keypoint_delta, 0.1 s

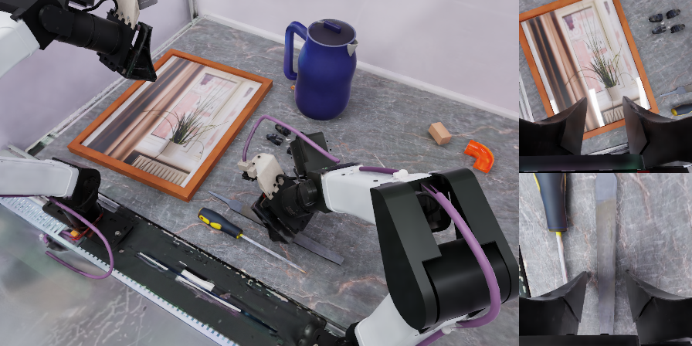R 39 696 418, -50 81 30, 53 1 85, 53. L -228 489 653, 54 66 53, 71 -1 -70, 48. Camera 716, 0 78 62, 100 0 0

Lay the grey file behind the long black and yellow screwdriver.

R499470498500501498505500505 L500500500503500497497500503
